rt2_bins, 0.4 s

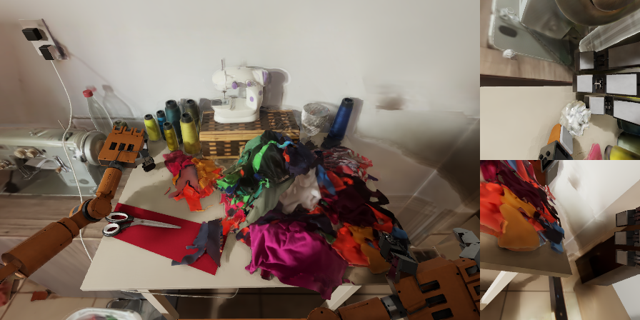R 350 -429 101, 77 1 -64, 31 87 38, 114, tips -129 -30 147, -227 -163 111, -203 -195 108, -175 -220 96. L 745 393 15, 2 6 -100, 67 74 6, 33, tips -131 61 128, -141 111 119, -103 126 124, -78 149 112. Base. Camera 83 0 679, 71 0 -70, 0 -100 -1

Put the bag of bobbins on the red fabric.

0 128 128 128 128 128 128 0 128 128 128 128 128 128 128 128 128 128 128 128 130 129 127 128 128 128 217 128 130 126 127 128 124 139 116 122 139 115 122 128 128 128
